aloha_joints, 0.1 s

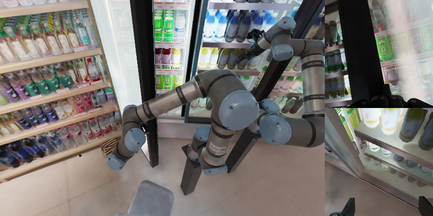R joints 57 -146 115 -84 -74 -29, 266 -176 617, 48 1 -87, 0 -100 -1, 88. L joints 163 -87 114 -63 -152 -22, 193 534 459, 73 -63 -28, 68 71 18, 0. Camera -378 680 1166, 63 -29 -72, -42 -91 0
[2.849, -1.510, 1.987, -1.094, -2.645, -0.378, 0.00, 1.001, -2.547, 2.006, -1.461, -1.298, -0.511, 1.00]

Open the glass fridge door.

[2.703, -1.648, 2.124, -1.138, -2.621, -0.337, 0.00, 1.001, -2.547, 2.006, -1.461, -1.298, -0.511, 1.00]
